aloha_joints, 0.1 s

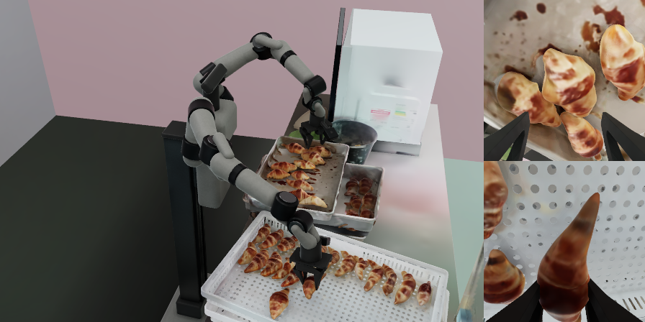R joints -83 59 -78 -45 2 -11 -70, 500 -558 279, 11 -17 -98, 97 -18 14, 33. L joints -119 31 -97 -91 102 72 -18, 408 94 324, 0 1 -100, -73 -68 -1, 62. Torso joints 707. Base. Camera 565 -1493 1318, -22 79 -56, 96 27 0
[-2.086, 0.549, -1.693, -1.580, 1.779, 1.255, -0.319, 0.69, -1.446, 1.035, -1.363, -0.792, 0.032, -0.191, -1.222, 0.37, 0.707, 0.000, 0.000, 0.000]

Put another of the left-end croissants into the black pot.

[-2.079, 0.549, -1.688, -1.580, 1.764, 1.253, -0.333, 0.71, -1.443, 1.035, -1.362, -0.792, 0.036, -0.187, -1.222, 0.35, 0.707, 0.000, 0.000, 0.000]
